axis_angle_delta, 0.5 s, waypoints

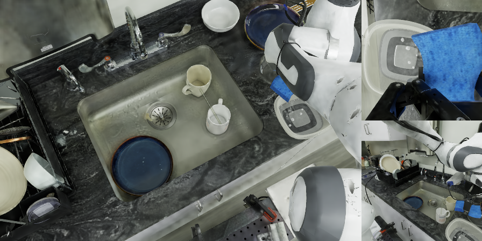R 427 -314 147, -3 -2 -100, 100 6 -3, 65. Camera 154 196 999, 34 -17 -92, -45 -89 0

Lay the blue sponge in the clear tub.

position: -7.3 -3.3 -5.3; rotation: 0.05 -0.10 -0.99 19.4; gripper: 2.4
